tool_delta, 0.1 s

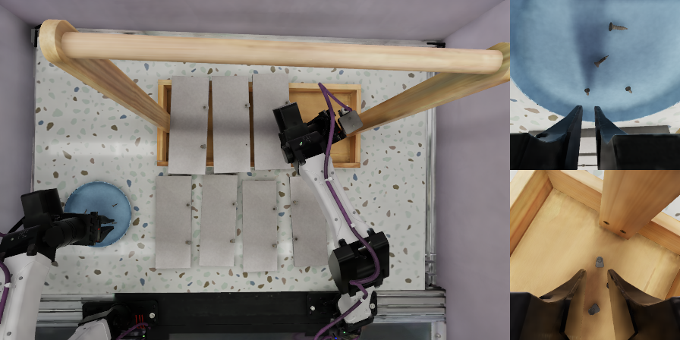R 244 852 117, 74 56 39, 48 -2 -88, 23. L -343 860 -137, 4 100 -1, 7 1 100, 15. Camera 900, 5 100 1, 100 -5 0

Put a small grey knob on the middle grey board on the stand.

R496500517498507501499 L506499511502503496499
